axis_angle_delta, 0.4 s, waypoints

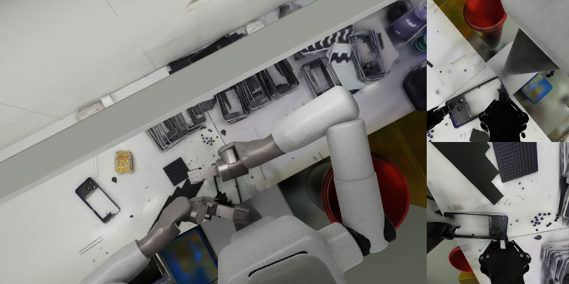R 275 -32 29, -1 0 -100, 98 -20 -1, 11. L 147 41 14, -29 -36 -89, -77 64 0, 0. Camera 320 2 1131, 5 -2 -100, -46 -89 0

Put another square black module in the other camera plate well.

right position: 5.3 -0.6 1.0; rotation: 0.00 -0.02 1.00 24.8
left position: 0.0 0.1 0.0; rotation: 0.92 0.01 0.39 0.6
